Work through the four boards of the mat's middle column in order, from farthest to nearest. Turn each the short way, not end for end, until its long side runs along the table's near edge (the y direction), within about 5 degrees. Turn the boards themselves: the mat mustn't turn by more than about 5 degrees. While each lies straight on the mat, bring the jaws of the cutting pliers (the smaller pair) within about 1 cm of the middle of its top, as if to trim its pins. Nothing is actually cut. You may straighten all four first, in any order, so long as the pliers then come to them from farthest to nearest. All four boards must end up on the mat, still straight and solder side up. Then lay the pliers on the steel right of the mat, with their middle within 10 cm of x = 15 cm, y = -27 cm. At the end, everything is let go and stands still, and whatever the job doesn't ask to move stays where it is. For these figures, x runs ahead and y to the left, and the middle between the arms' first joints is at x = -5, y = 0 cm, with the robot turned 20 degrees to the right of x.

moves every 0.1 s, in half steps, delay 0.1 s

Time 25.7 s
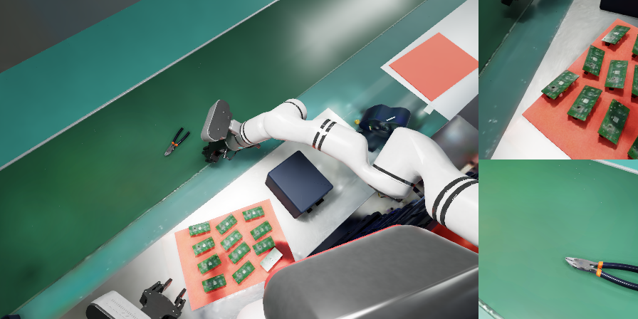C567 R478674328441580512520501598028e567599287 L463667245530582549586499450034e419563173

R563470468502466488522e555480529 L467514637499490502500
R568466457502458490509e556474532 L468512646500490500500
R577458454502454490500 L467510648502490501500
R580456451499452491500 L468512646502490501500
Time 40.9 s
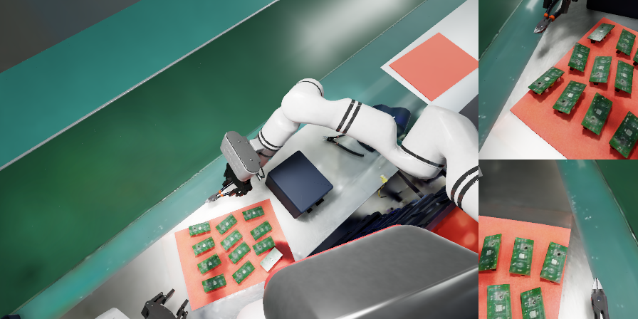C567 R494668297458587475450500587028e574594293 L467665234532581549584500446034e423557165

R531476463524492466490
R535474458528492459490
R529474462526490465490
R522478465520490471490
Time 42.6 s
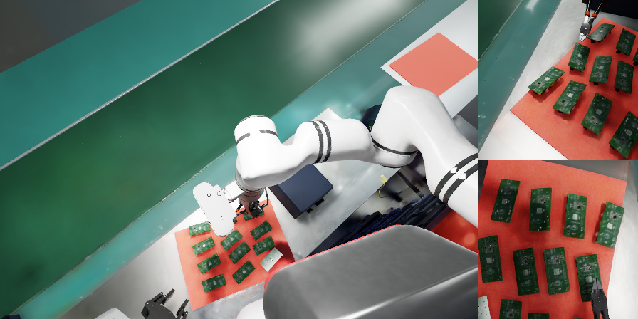C567 R505663285497600498445500584028e559585294 L467665234532581549584500446034e423557165

R501532498
R501528498
R499522497
R499512497e502494505
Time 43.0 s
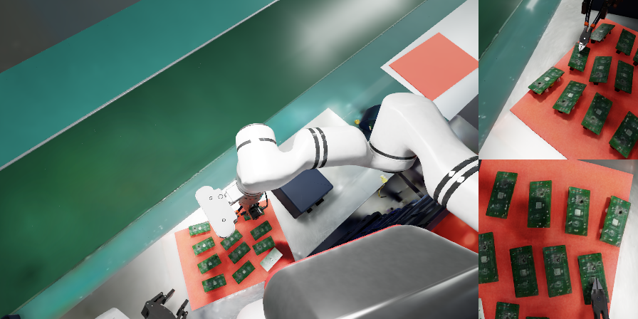C567 R505667285497600498445500584028e559587294 L467665234532581549584500446034e423557165

R499504497e502490507
R497496503
R497498503
hold
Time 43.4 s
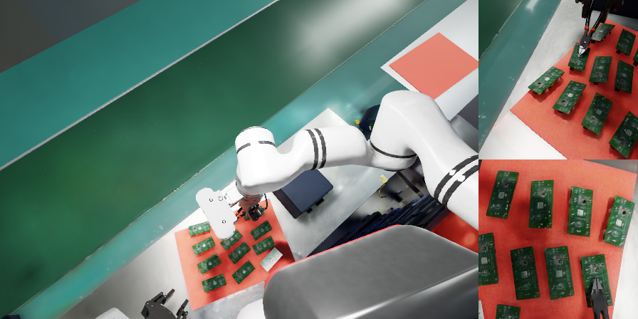C567 R505668285497600498445500584028e559586294 L467665234532581549584500446034e423557165

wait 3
R504492491
R507484481
R513490464
R518498453
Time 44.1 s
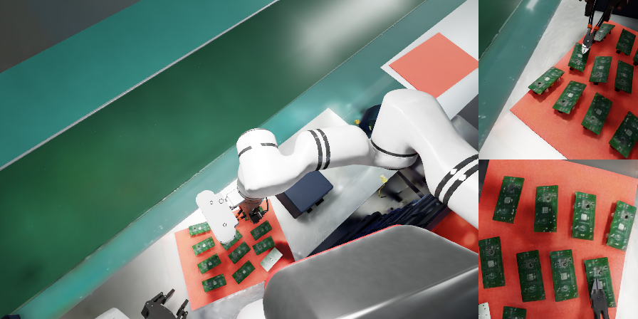C567 R505666281496600498446499584028e560587294 L467665234532581549584500446034e423557165

R517510460
R511518470
R508514486e505498504
R501504492e502492505
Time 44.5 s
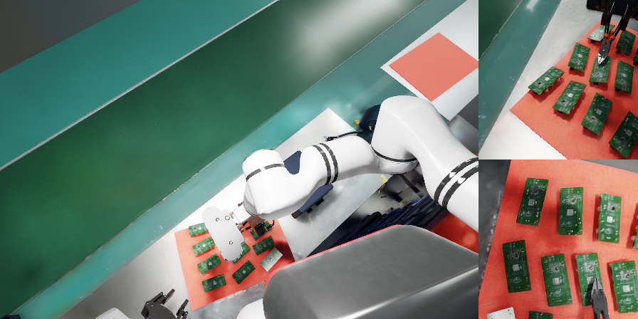C567 R508668275497600498446500584028e560588293 L467665234532581549584500446034e423557165

hold
hold
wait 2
R505492493
R509486486
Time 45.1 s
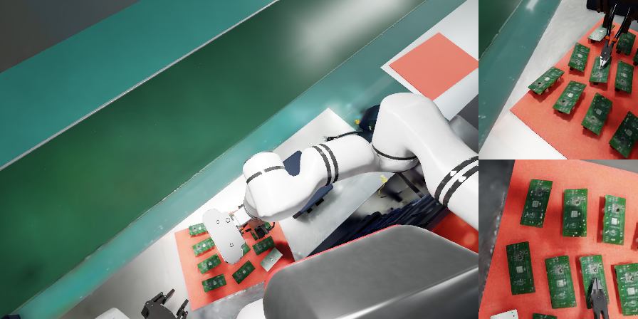C567 R508668275497600498445500584028e560588294 L467665234532581549584500446034e423557165

R520490471
R528498461
R525510467
R516516476e508502501
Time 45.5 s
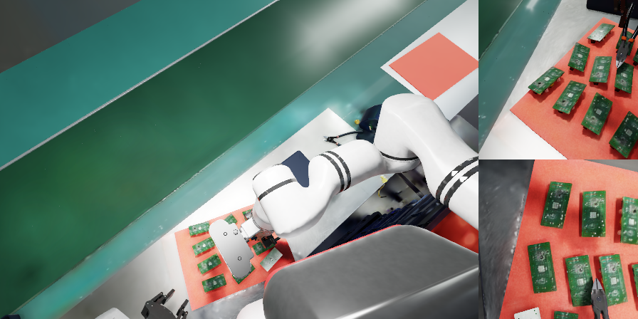C567 R512667269497600498445500584028e561588294 L467665234532581549584500446034e423557165

R507512488e505496504
R501502496
hold
hold
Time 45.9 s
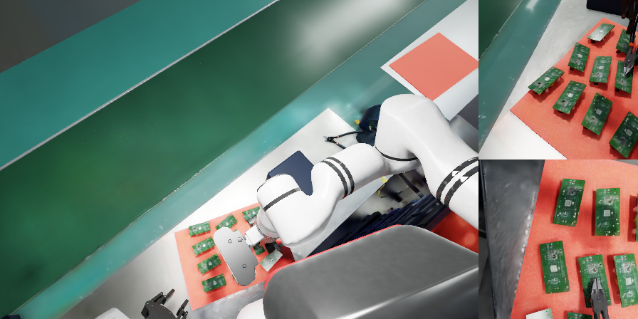C567 R513668267497600498445500584028e562588294 L467665234532581549584500446034e423557165

hold
R502492490496500499490
R504482478491500496490
R507488464488498493490
R511498455485498490490
R507510458486500491490
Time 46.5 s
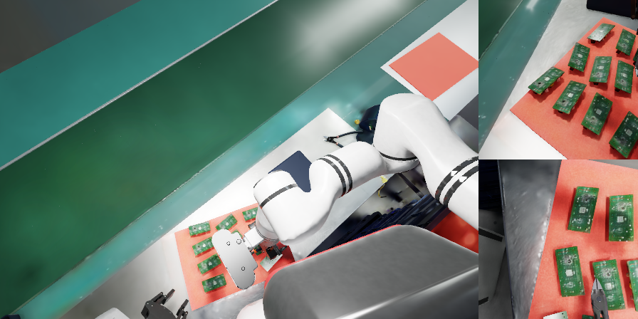C567 R514666262500600491445508583028e560588294 L467665234532581549584500446034e423557165

R504518467491500495490e486496497
R503514482e491492501
R500502496
hold
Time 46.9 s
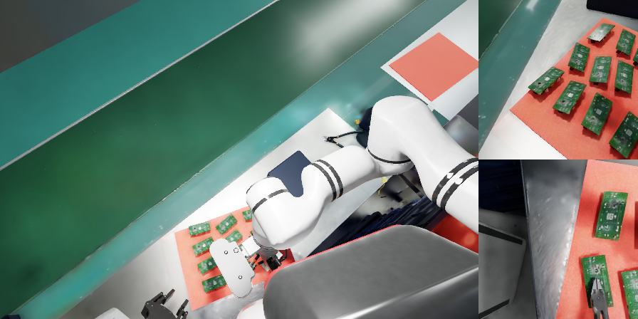C567 R515669256504599486445514583028e558588293 L467665234532581549584500446034e423557165

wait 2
R500488500
R500474500
R508450514500504500490
R517434530500510500490
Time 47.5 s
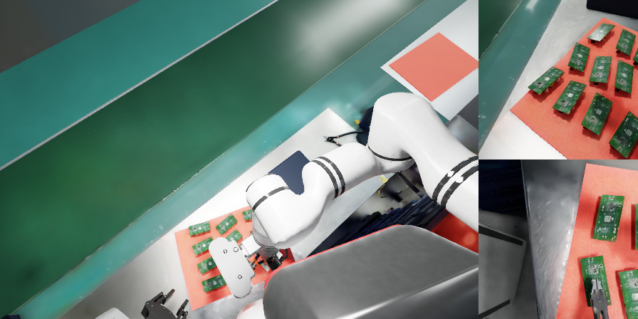C567 R515663257503599485447514583028e561585295 L467665234532581549584500446034e423557165

R537428559501520503490
R552428577500528504490
R566436591502534505490
R570442593504536506490
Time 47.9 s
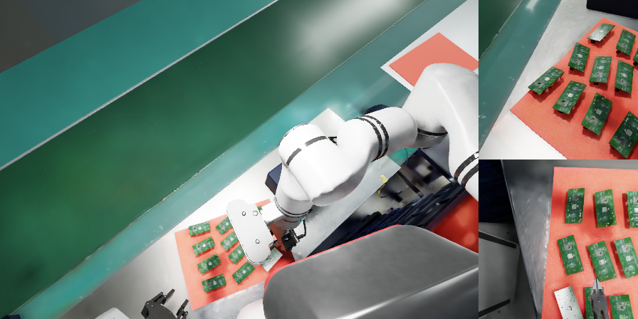C567 R522650268498599485459513590028e571579300 L467665234532581549584500446034e423557165

R579456592505538508490
R584466589507540511490
R590478585505542515490
R590486583504542517490
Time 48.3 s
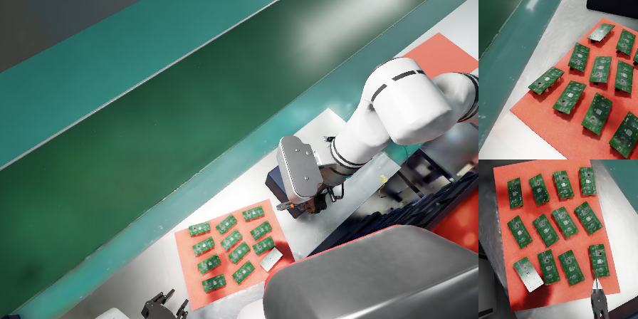C567 R537640286486599491483507598028e598574300 L467665234532581549584500446034e423557165

R595500581504542517490
R595506577504542519490
R597524567503540520490
R595540560504540523490
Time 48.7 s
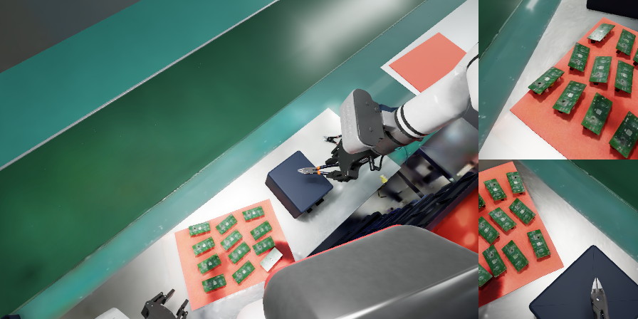C567 R556640305468595502513502599028e627575281 L467665234532581549584500446034e423557165

R589570542503536525490
R581590529505532526490
R557594507505524521490e504570382
R538588495506516517490e487566405
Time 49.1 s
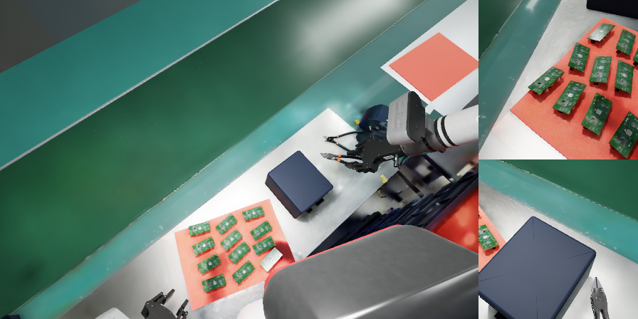C567 R573656313455588515531500595028e637584257 L467665234532581549584500446034e423557165

R516564491503510514490
R509542493501508509490
R500518496
R500506496
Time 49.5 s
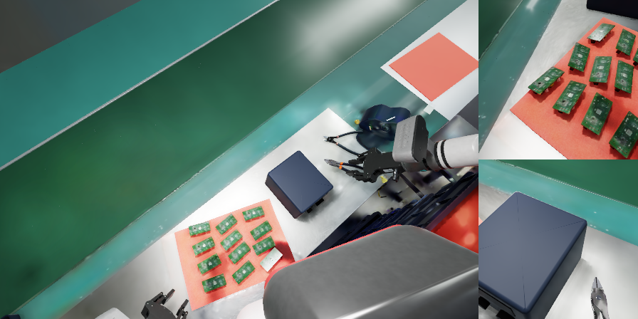C567 R575665311450584519535500594028e635591247 L467665234532581549584500446034e423557165

hold
hold
R494512500
R487522501
R474544505
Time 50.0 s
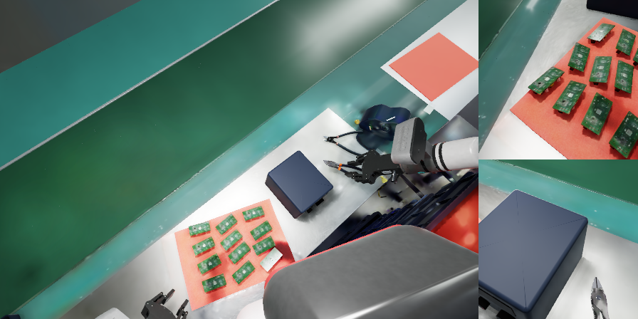C567 R575667311450584519536500593028e634593247 L467665234532581549584500446034e423557165

R464560510
R470556506
R479544505
R488530504
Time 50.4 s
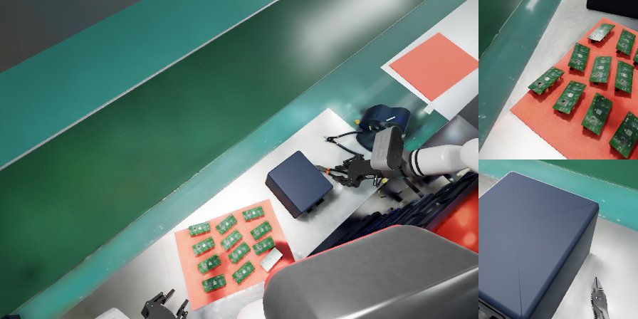C567 R570679312450584519536500593028e629598248 L467665234532581549584500446034e423557165

R489522502
R493512502500500500516
R496504500500500500516
R497500501500500500513
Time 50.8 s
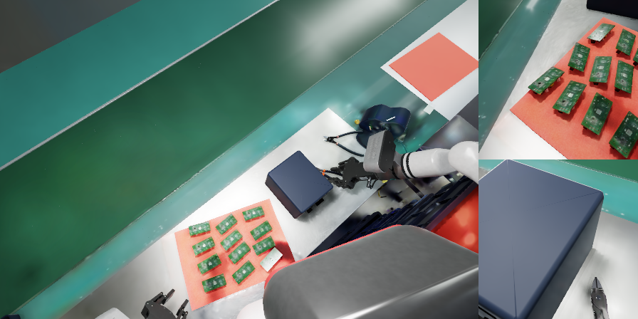C567 R569681313450584519536501593034e627600249 L467665234532581549584500446034e423557165

hold
hold
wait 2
R503486499
R505472498
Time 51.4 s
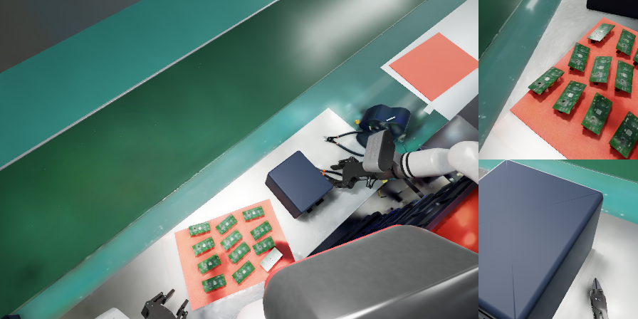C567 R568680313449584519536501593042e629599249 L467665234532581549584500446034e423557165

R520444493
R532424489
R542416486
R545416483
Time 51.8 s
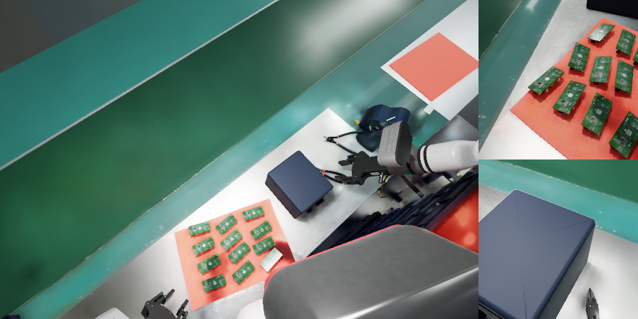C567 R572666311449584519536501593042e633593247 L467665234532581549584500446034e423557165

R535440486
R525464490
R513484494
R505496498
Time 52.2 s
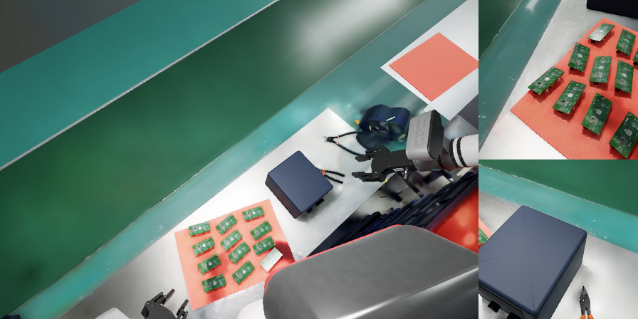C567 R577657310449584519536500593042e637587245 L467665234532581549584500446034e423557165

R503500497
hold
R503500497
hold
hold
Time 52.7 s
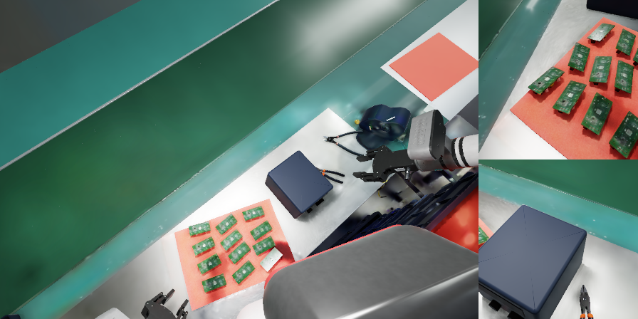C567 R577657309449584519536501593042e638587245 L467665234532581549584500446034e423557165

hold
hold
hold
hold
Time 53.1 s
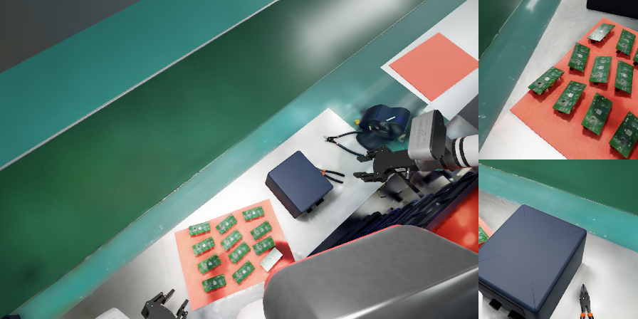C567 R577657309450584519536501593042e638586245 L467665234532581549584500446034e423557165

hold
hold
hold
hold
